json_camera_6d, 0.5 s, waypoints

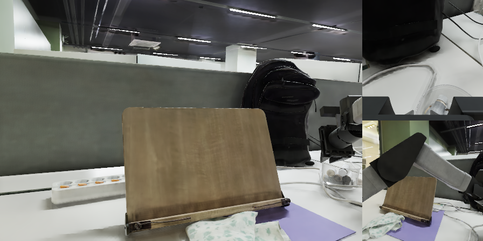R 487 134 800, 9 39 92, 99 5 -11, 26. Camera 281, 3 -99 -10
{"arm": {"position": [0.487, 0.134, 0.800], "rotation": [0.085, -0.921, 0.381, 0.993, 0.045, -0.113], "gripper": 0.026}}

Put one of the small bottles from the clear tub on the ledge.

{"arm": {"position": [0.491, 0.100, 0.757], "rotation": [0.145, -0.901, 0.409, 0.975, 0.061, -0.212], "gripper": 0.034}}
